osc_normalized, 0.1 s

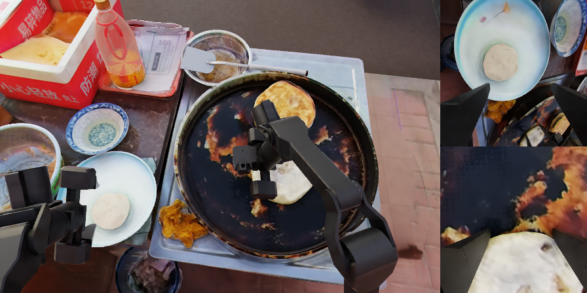R 434 -131 26, 6 23 -97, 99 -12 3, 86. L 355 252 139, 47 -12 -87, 85 -20 49, 86. Camera 152 -3 753, 46 -6 -89, -13 -99 0

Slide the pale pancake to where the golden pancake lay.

[-0.002, -0.018, 0.003, 0.001, 0.000, 0.012, -1.00, 0.000, 0.000, 0.000, 0.000, 0.000, 0.000, -1.00]
